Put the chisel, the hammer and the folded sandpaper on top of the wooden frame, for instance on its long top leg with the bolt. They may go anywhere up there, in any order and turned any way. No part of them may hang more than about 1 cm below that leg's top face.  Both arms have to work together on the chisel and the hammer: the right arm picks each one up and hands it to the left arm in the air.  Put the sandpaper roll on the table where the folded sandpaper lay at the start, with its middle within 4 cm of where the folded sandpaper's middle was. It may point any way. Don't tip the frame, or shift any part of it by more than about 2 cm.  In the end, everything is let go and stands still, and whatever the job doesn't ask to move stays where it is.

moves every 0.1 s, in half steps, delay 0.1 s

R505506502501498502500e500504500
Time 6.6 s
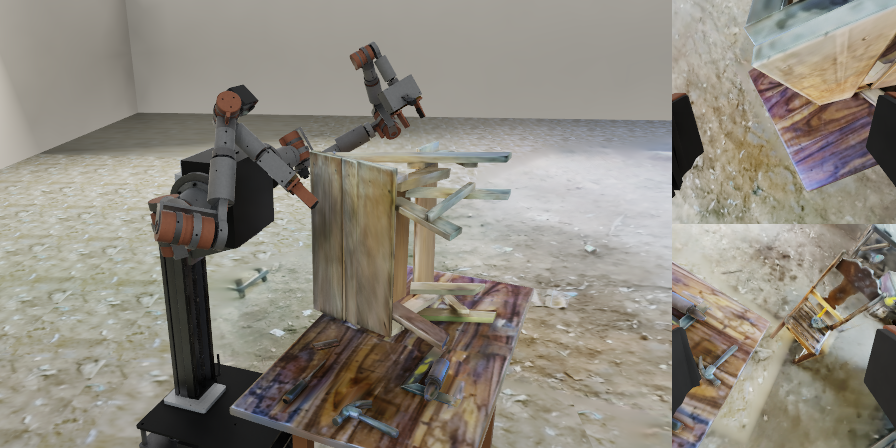C520 R486614583573563473499462408072e432617544 L570601782551585483425534443072e544602835

R517522505499494504500e499516496
R534548511497486510500e502532493
R549576516497480514500e500548489
R557604522498476518500e498562488
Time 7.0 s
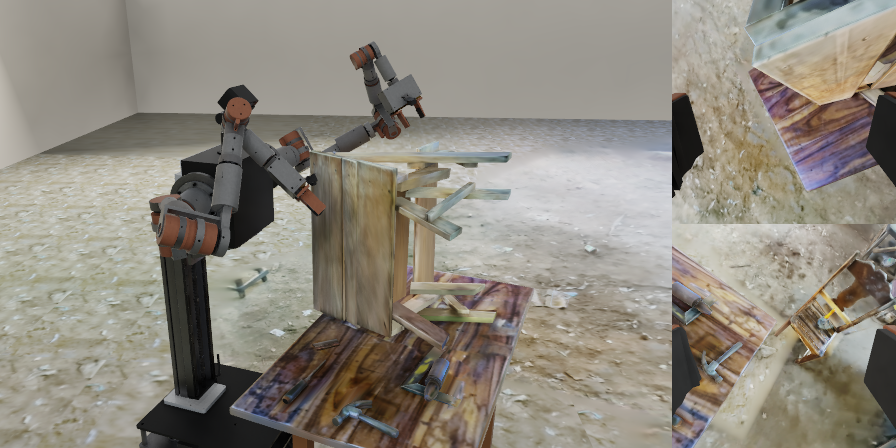C520 R491621585571567479509461408072e433622543 L570601782551585483425534443072e544602835

R559630527497472522500e495572487
R555656533499468526500e489580487
R545676537503464526500e478588487
R532694540505464526500e467592486
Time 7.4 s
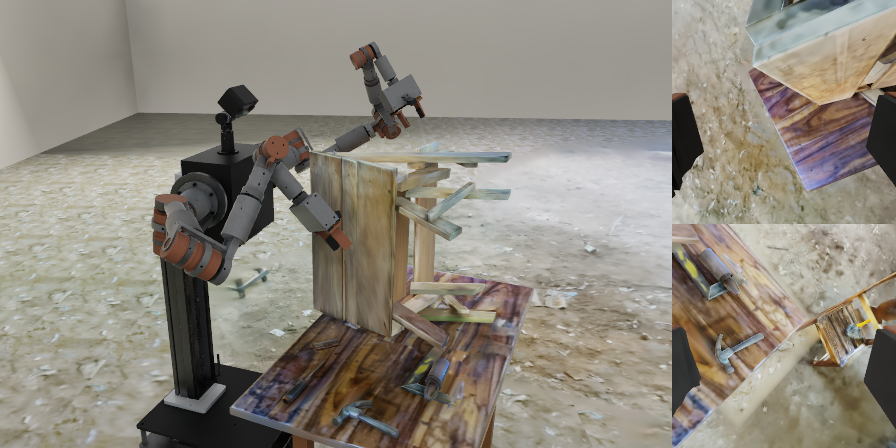C520 R504650593563578494537464414072e431637541 L570601782551584483425534443072e544602835

R513708540506464523500e459590487
R490714542508464523500e449588489
R469716543510466522500e441580490
R447712543511468519500e435570492
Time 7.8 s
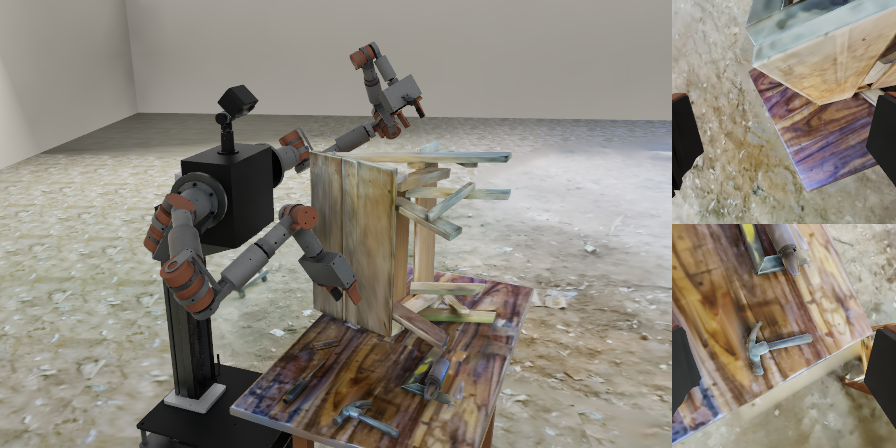C520 R506692603548586515564477427072e423656539 L570601782551584483425534443072e544602835

R425700540513472517500e429562492
R409684537512476515500e428552495
R400666535511478513500e430540496
R394646530512482510500e433530497
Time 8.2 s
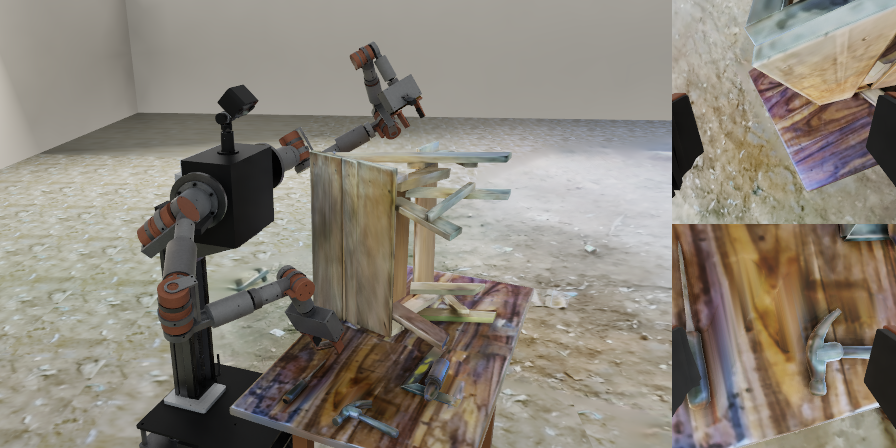C520 R492733612534588532580490441072e409669538 L570601782551584483425534443072e544602835

R396622525512486509500e437520497
R403598521507488508500e448514498
R418574515506492504500e459508498
R440550509505494502500e468502499
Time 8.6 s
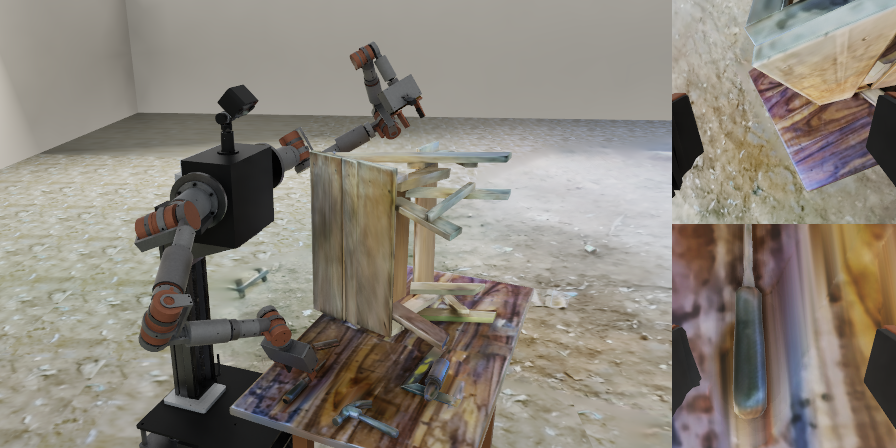C520 R472757618526587542586499449072e398673537 L570601782551584483425534443072e544602835

R463528503e482500498
R487508500e494498500
hold
R504496499
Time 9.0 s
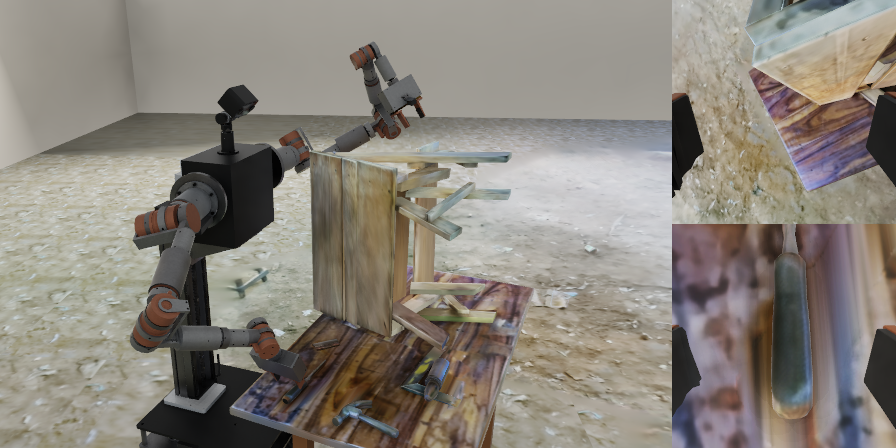C520 R465763619524587544587501451072e394674537 L570601782551584483425534443072e544602835

R504494499
R502496499
hold
hold
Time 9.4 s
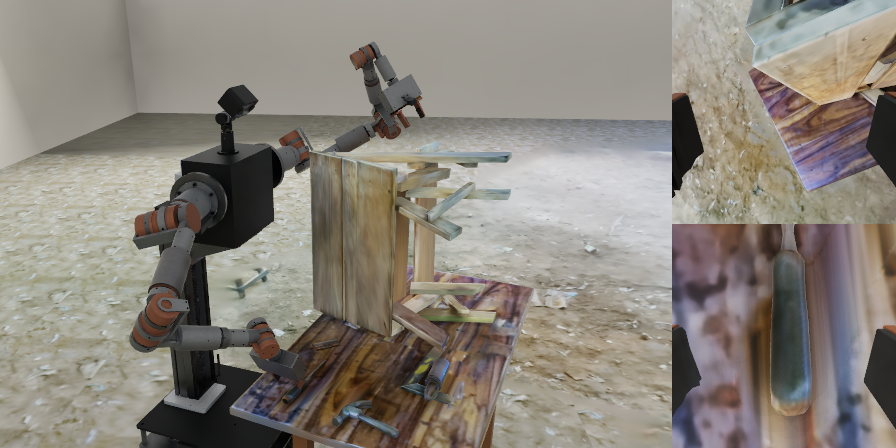C520 R465763619524587543587501451072e394674537 L570601782551584483425534443072e544602835

hold
R502512499500500500484
R504524499500498500484
R504528499500498500494
R504528499
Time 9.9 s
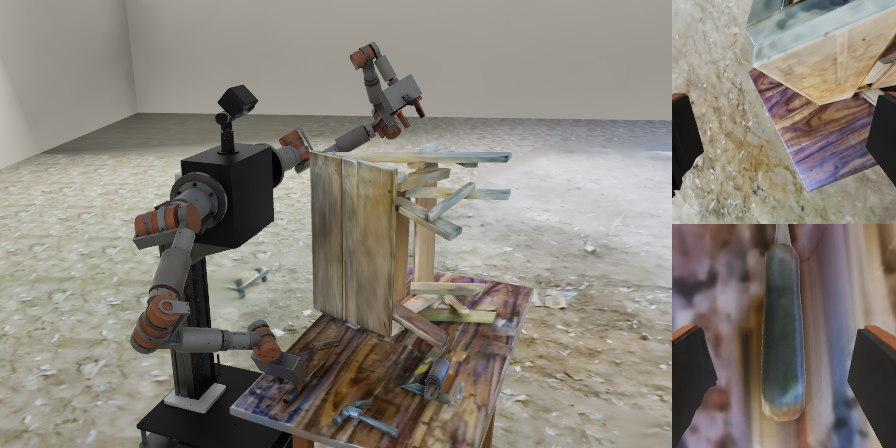C520 R466765618524587543588500452057e394675538 L570601782551584483425534443072e544602835

R504528499
R502528499500500500495
R500528500500500500495
R498524501
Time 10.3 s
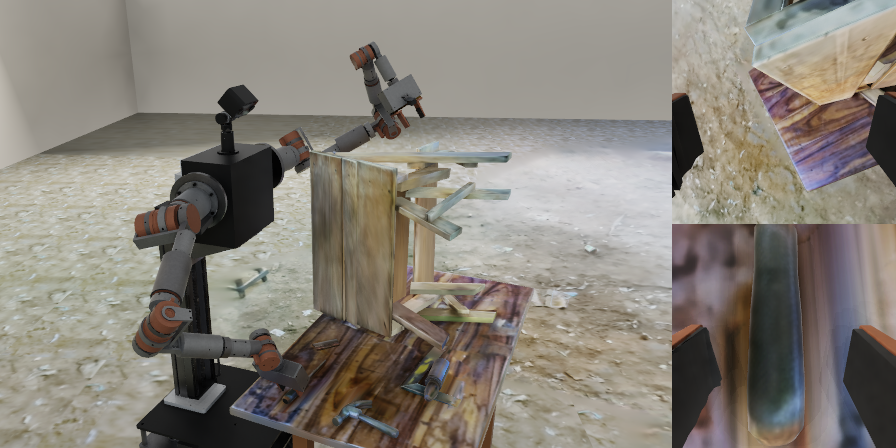C520 R467771618524587543588500452053e394679539 L570601782551584483425534443072e544602835

R499518503
R501514502
R500508500500498500460
R498504501500498500460
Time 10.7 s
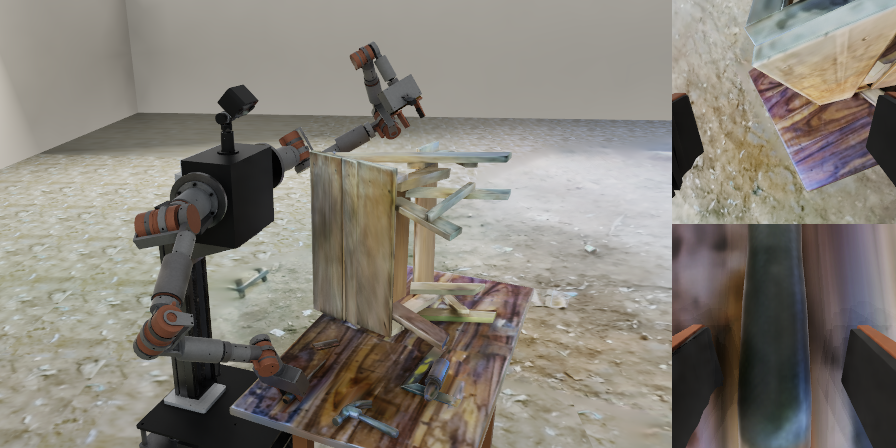C520 R466774618524587543588500452042e394681540 L570601782551584483425534443072e544602835

R500500500500500500468
R500500500500500500472
R500500500500500500472
R500500500500500500472
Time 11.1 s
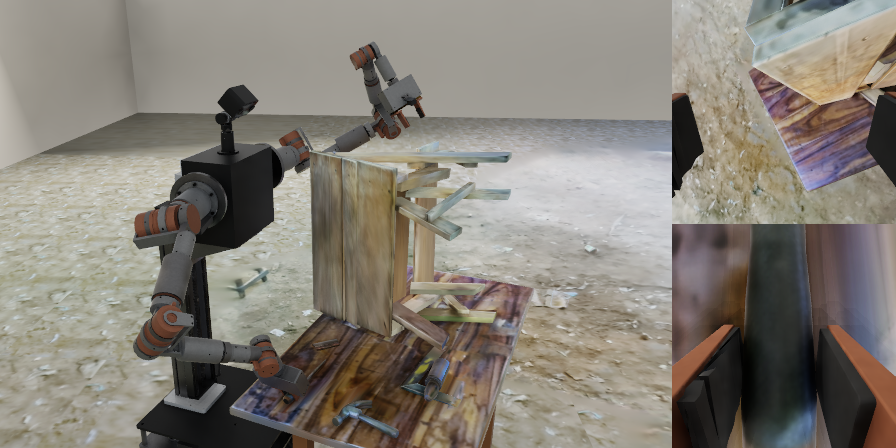C520 R466775618524587544588500452029e394681540 L570601782551584483425534443072e544602835

R500488500
R500476500
R511456500
R525440497
R520460497
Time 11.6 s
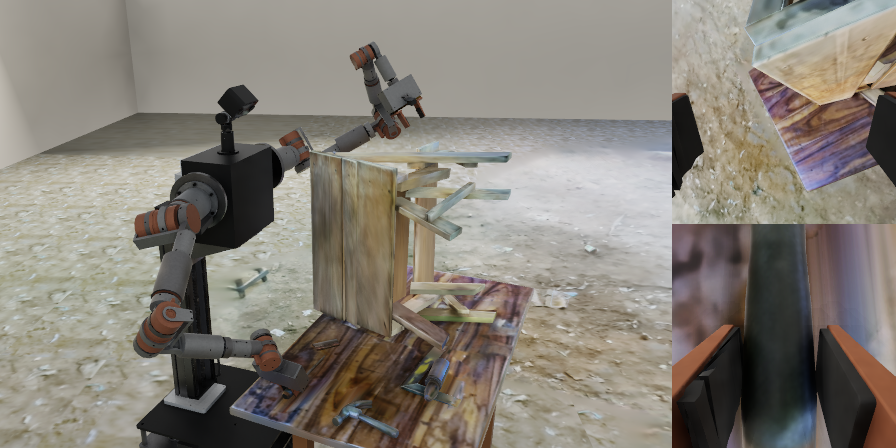C520 R467769618523587544588501452029e395679539 L570601782551584483425534443072e544602835

R510488498
hold
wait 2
L499498481499502498500e500496489
L494490432495506493500e501488461
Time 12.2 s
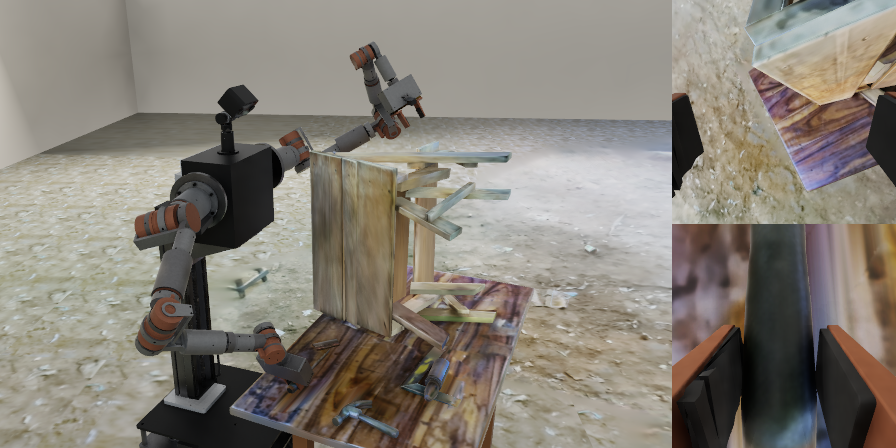C520 R469765618524587544588500452029e396677539 L570601781551584483425534444072e544602833

L485480365491514488500e498480424
L466476308489520483500e492472392
L441478268486526480500e482472368
L411486245485532478500e470478353
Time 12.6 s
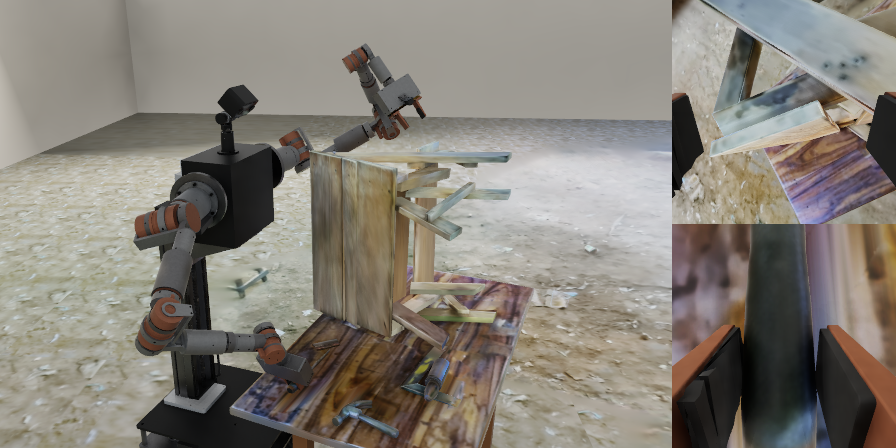C520 R470765618524587544588500452029e396677539 L565597749557577470423538450072e542598817

L381496239484536480500e458484349
L356506252483538483500e447492355
L344514282486538484500e442498370
L347520322489534487500e443504391
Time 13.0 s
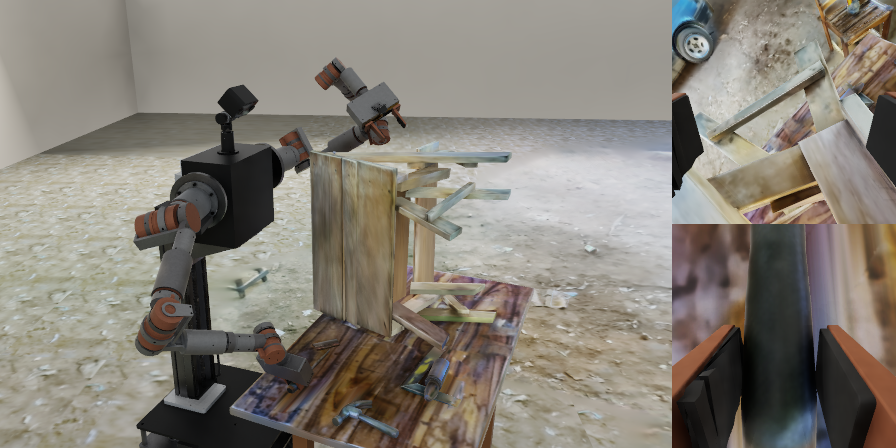C520 R470765618524587543588500452029e396677539 L539596696556563446417544466072e533595788

L374522371491526493500e451506418
L420516427495516498500e470506453
L469508473497506499500e489504483
L494502496
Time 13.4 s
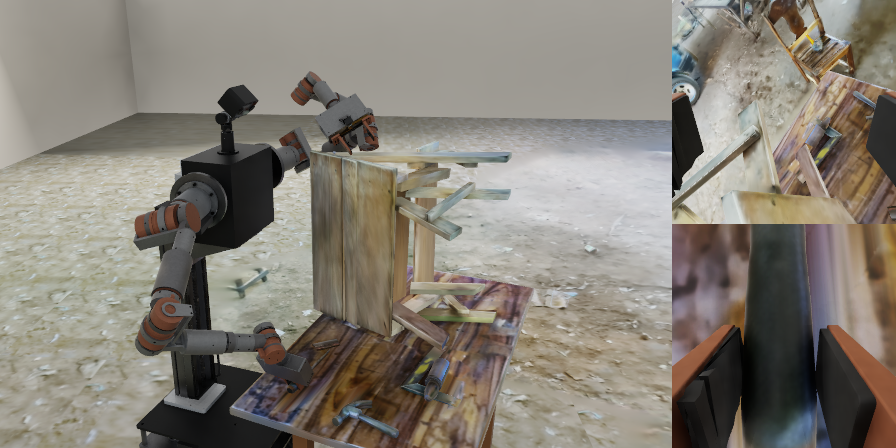C520 R470765618524587543588500452029e396677539 L517599673549557434415547477072e525596773

hold
hold
hold
R507482502499498498490
R515464505499496496490
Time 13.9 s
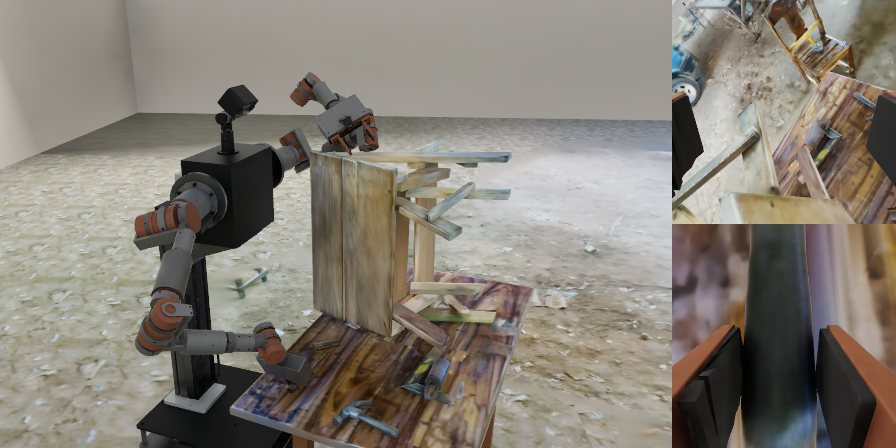C520 R469765618524587544588500453029e396677539 L517599673549556434415547477072e525596772

R528434511500490494490
R539410513499488492490
R548396514498486488490
R549394516498486488490
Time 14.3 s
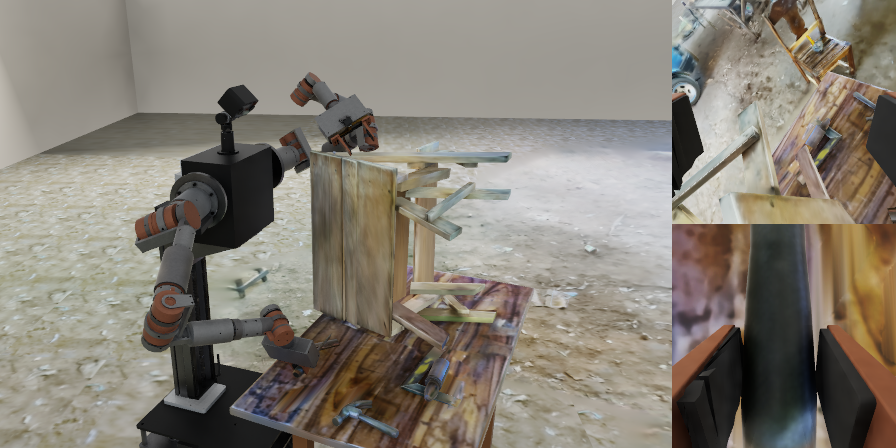C520 R475750620524586545591496459029e401673538 L517599673549556434415547477072e525596772

R548392514498486488490
R548392514498484488490
R549392516498484488490
R549390518498486488490e555470505
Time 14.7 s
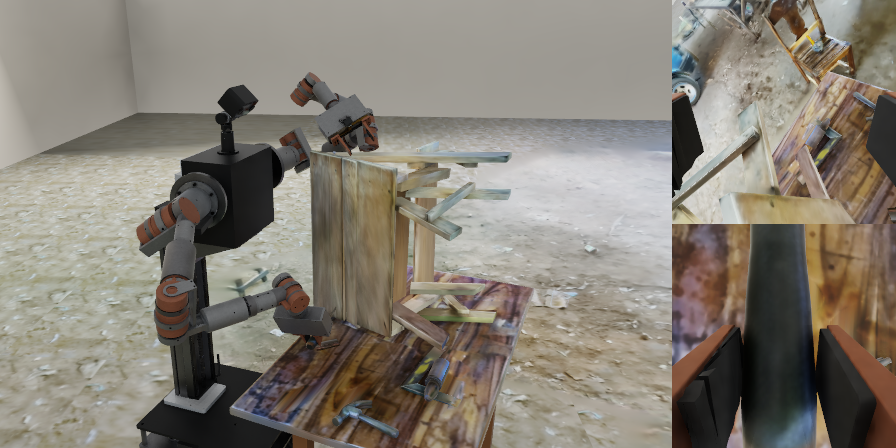C520 R484728623525585546594489469029e409669538 L517599673549556434415547477072e525596772

R549390518498486488490e560468508
R549390516498484488490
R547390519500484487490
R548390521500486487490
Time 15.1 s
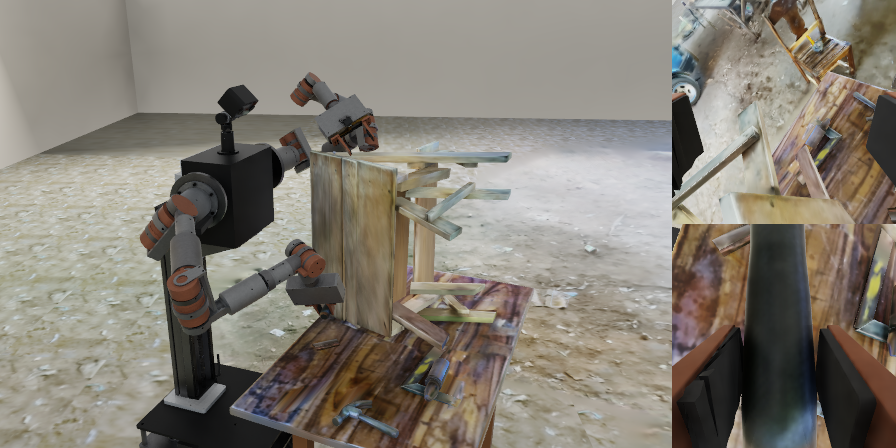C520 R493706627526584547596481480029e422664540 L517599673549556434415547477072e525596772

R547390519498486490490
R547390519498484490490
R547388519500484487490
R547390519500486487490
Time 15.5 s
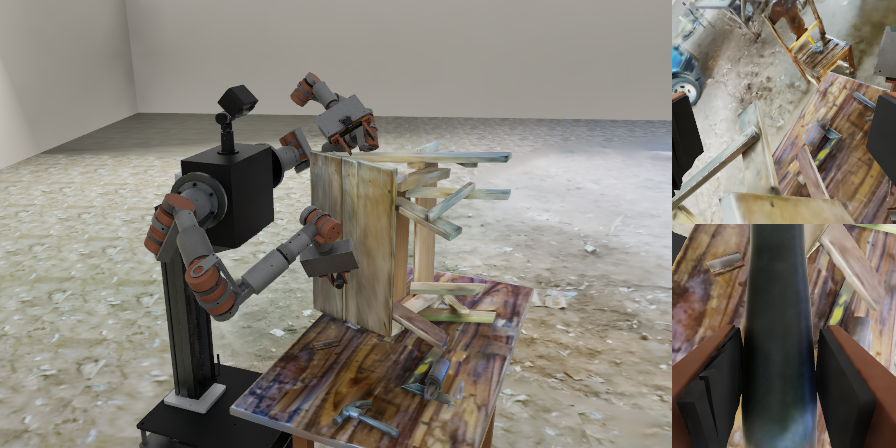C520 R503684630526583549596475491029e436658546 L517599673549556434415547477072e525596772

R545390520498486488490
R546390521498484490490
R547390523500484489490
R546390526500486487490
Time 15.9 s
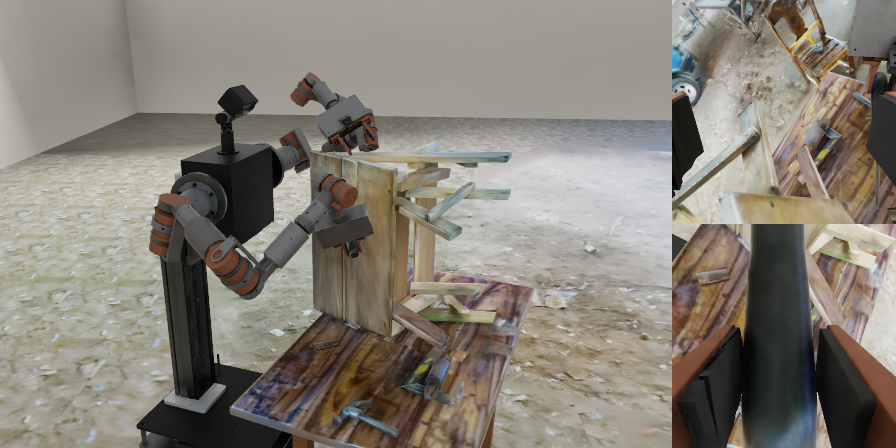C520 R513662634527582551595468502029e449648554 L517599673549556434415547477072e525596772

R546394528500486489490
R548396532500484489490
R552398536500484489490
R551398541503484490490
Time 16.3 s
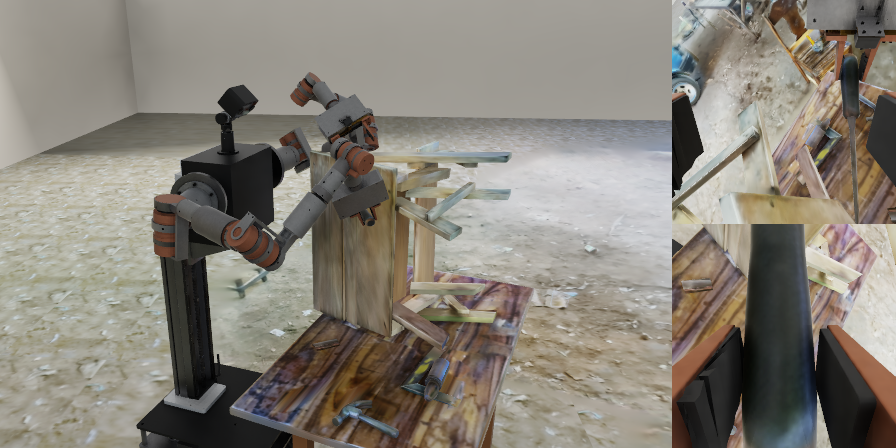C520 R523640639527580554591461513029e460635566 L517599673549556434415547477072e525596772

R546398543503484490490
R542398544502486489490
R514406550502490493490
R487416552
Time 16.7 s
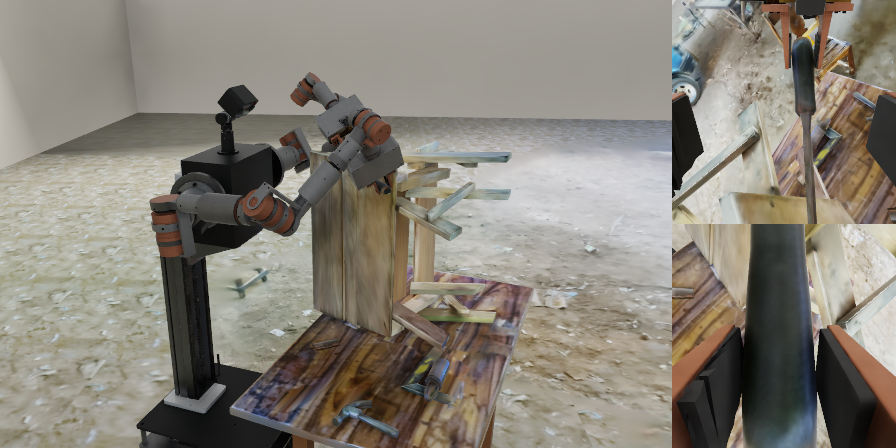C520 R532620647526577558586454521029e467620580 L517599673549556434415547477072e525596772

R468426548
R460434547
R466452536
R475464526
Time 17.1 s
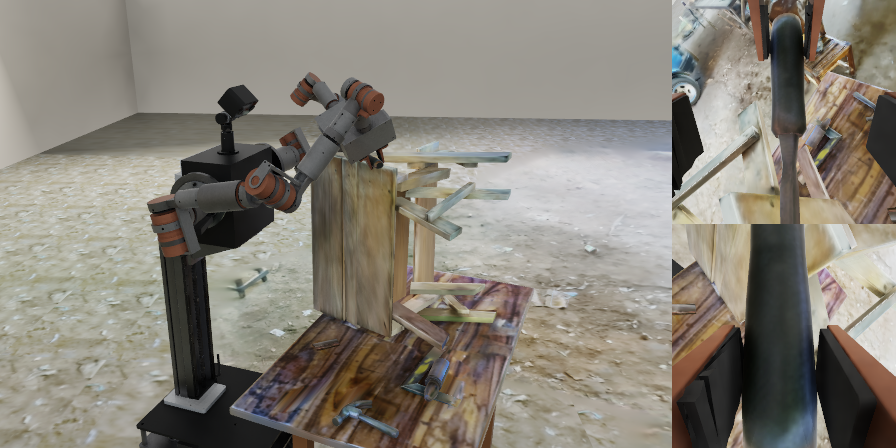C520 R527606657526577558586454522029e468610588 L517599673549556434415547477072e525596772

R480472520
R482474520
R489486510
R497494503
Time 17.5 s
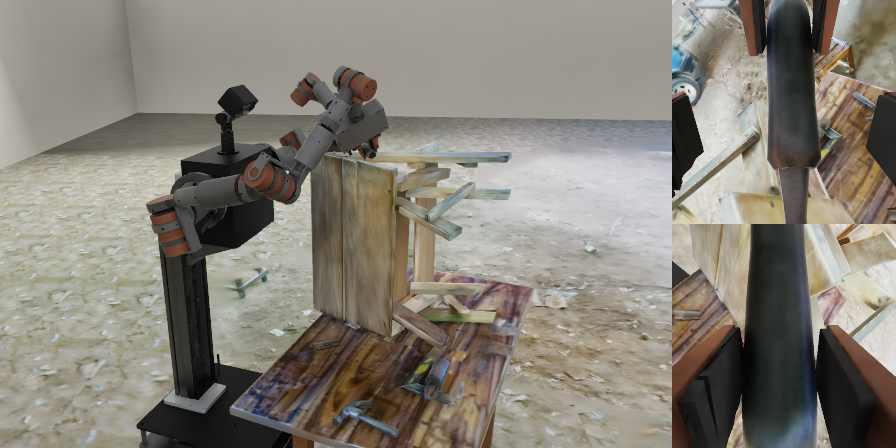C520 R522600661526577558586454523029e467606591 L517599673549556434415547477072e525596772

hold
hold
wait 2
L499500498500500500471
L499502496500500500471
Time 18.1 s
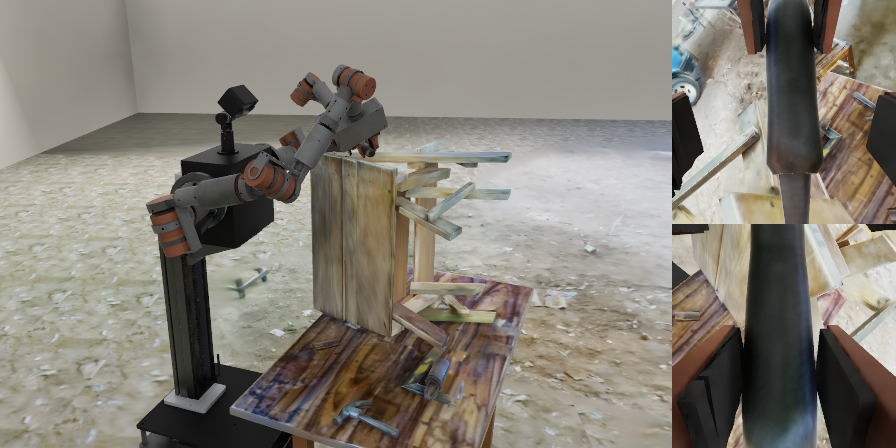C520 R522600661526577558586454523029e467605591 L517599673549556434415547477063e525596772

L499502496500500500490
L499502496
L497502497
L497502497e496486508
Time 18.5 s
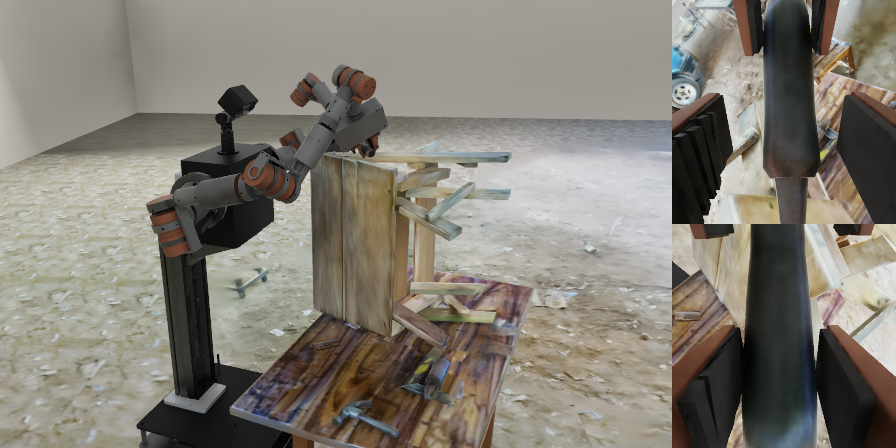C520 R522600661526577558586454523029e467605591 L517599672549556434415547477046e524596772

L499500498500500500460e497486510
L503498501500500500460
L500500500500500500475
L500500500500500500476
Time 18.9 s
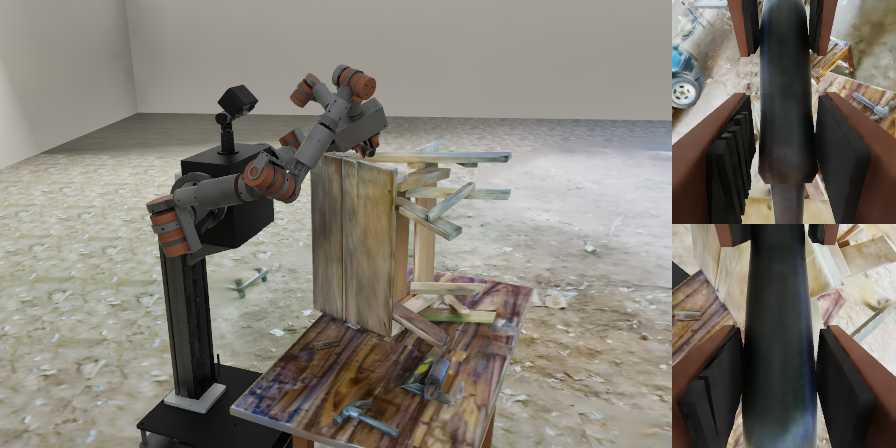C520 R522600661526577558586454523029e467605591 L517600672549557434415546477026e524595773

L500500500500500500476
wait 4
R500502500499500498516
R500500500500500500516
R493484488500500500520
R487468477500500500509
R477440461500500500518
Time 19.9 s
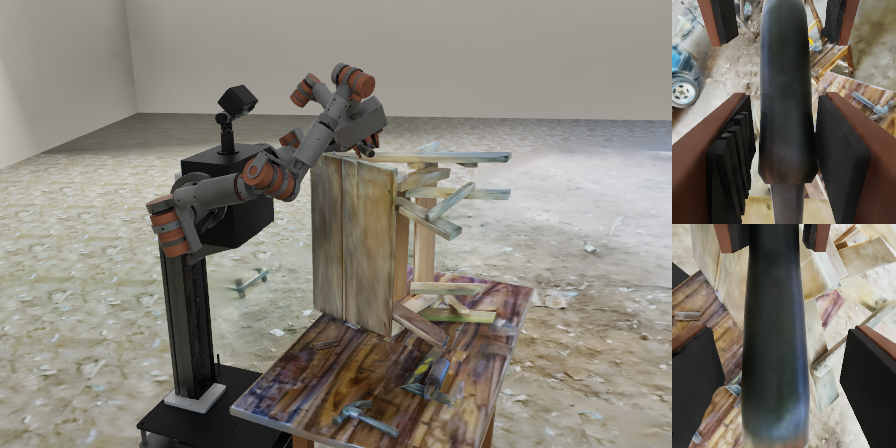C520 R521598660526577558586454523052e466603591 L517600672549557434415546477026e524595773

R472420446500500500515
R482446468
R495482493
hold
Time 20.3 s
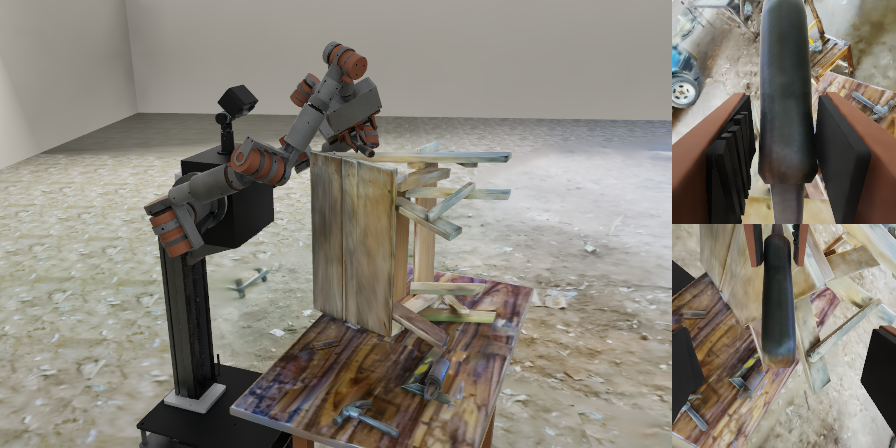C520 R517586652526576559586453522069e462594591 L517600672549557434415546477026e524595774

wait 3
L531498504501496504490e508500510
L613494518500486513490e530502540
L716492549494472525490e556506582
L799498595489460534490e572514614
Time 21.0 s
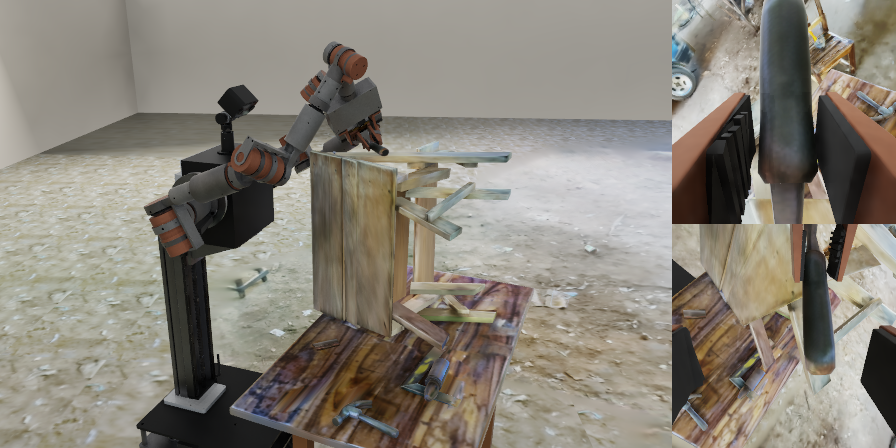C520 R517586652526577559586454522069e462594591 L533599674549560436413540471026e528595779

L693500574490474521490e545512575
L707506605487472522490e542518585
L785516668477462530490e547524617
L705514636484468521490e533520584
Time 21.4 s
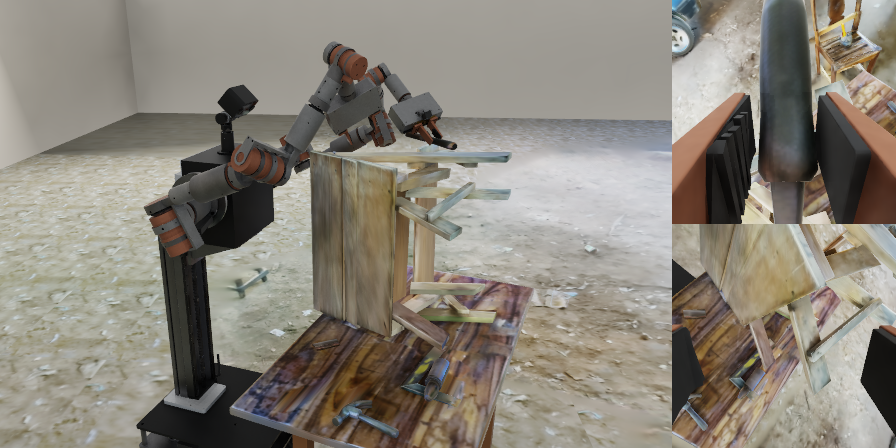C520 R517586652526577559586454522069e462594591 L584599695550563441416519449026e538598798

L663518636484472514490e522518571
L681524664480470514490e520522584
L649524650485472512490e515520569
L554512559495490504490e504508524
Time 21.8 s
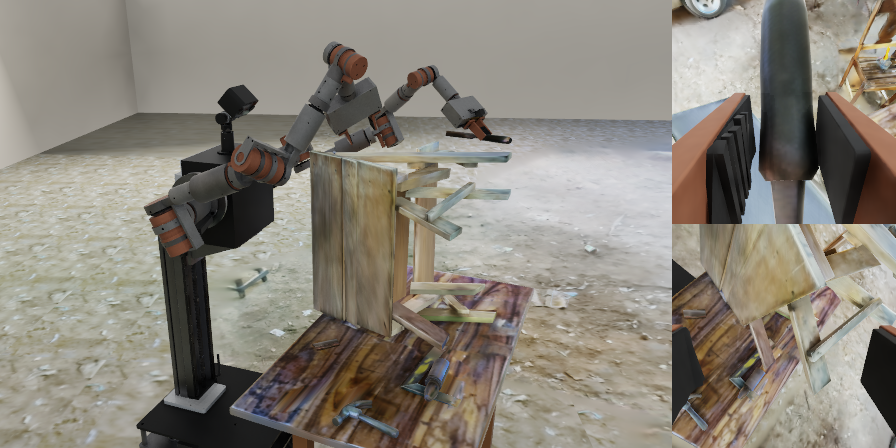C520 R517586652526577559586454522069e462594591 L623603727556563446429501429025e544602816

L508502510
hold
hold
hold
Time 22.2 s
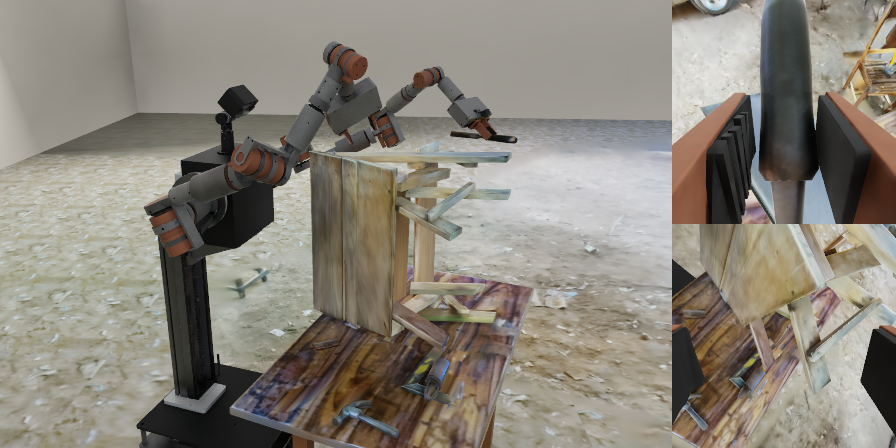C520 R517586652526577559586454522069e462594591 L627604731557562446431500428025e545603818

L499512498
L499524498
L500530500
L501530502
L501518502
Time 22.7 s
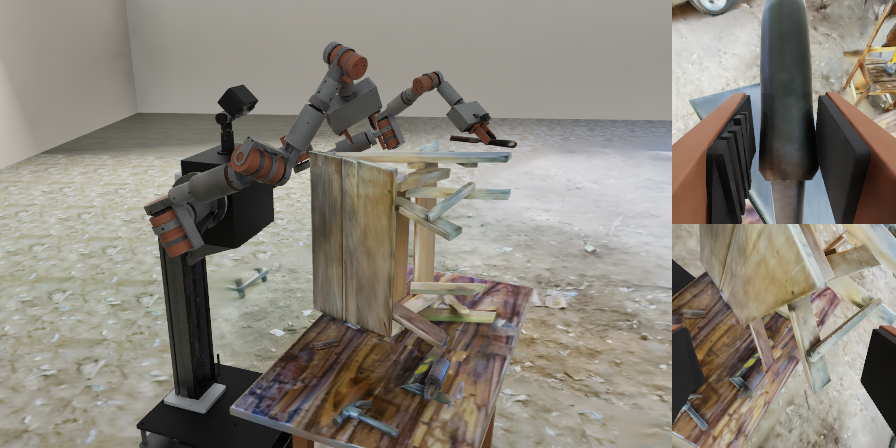C520 R517586652526577559586454522069e462594591 L627608730557562446431500428025e546606820

L501514502
L502518499
L500518500
L500514500
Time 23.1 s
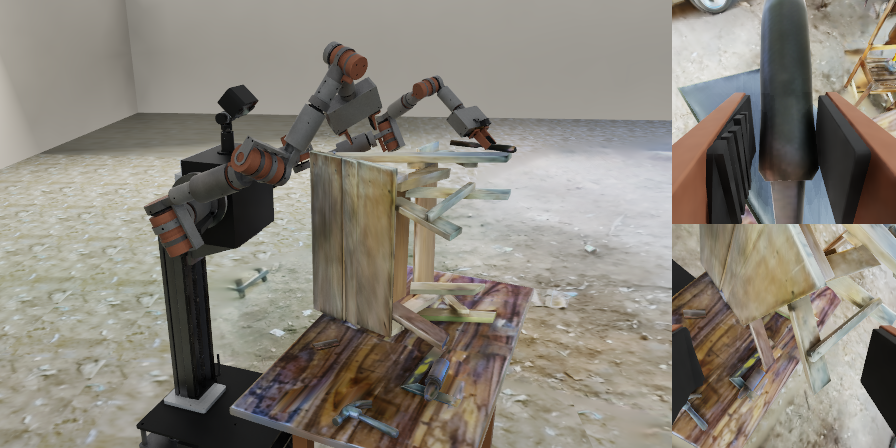C520 R517586652526577559586454522069e462594591 L627612731557562446431500428025e547608822

L500508500500498500519
L500502500500498500519
L500500500500500500512
hold
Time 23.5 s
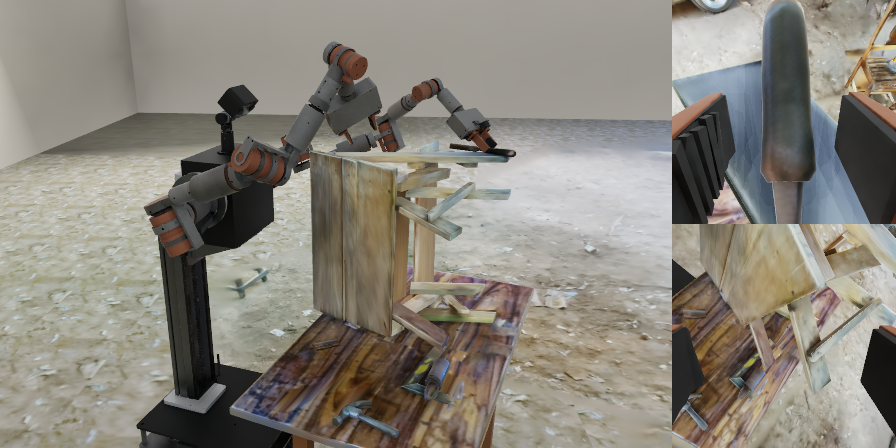C520 R517586652526577559586454522069e462594591 L627614730557562446431500427044e547609823

hold
hold
L501480502
L500460500
L487434511500500500514
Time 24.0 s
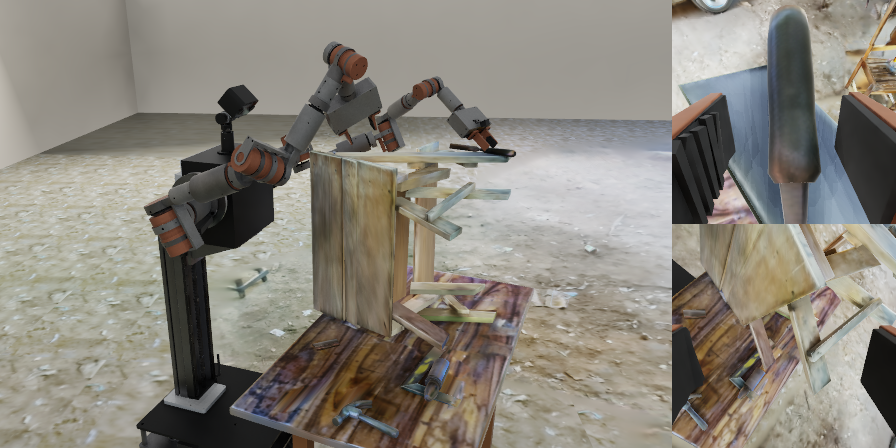C520 R517586652526577559586454522069e462594591 L627611731557562446431500427044e546607822

L472418523500500500514
L469422526
L471436526
L484464514
